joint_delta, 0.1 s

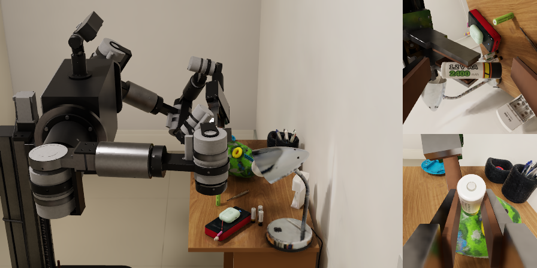R joints 1 83 0 -106 38 38 48, 430 84 185, 37 85 -37, 93 -32 20, 14. L joints 33 74 -53 -109 -87 73 127, 425 118 190, -1 -92 -39, 32 37 -87, 58. Camera 376 -1780 1083, 0 90 -43, 100 0 0

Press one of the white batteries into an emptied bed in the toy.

R500500500500500500500493 L504511511500514492495497
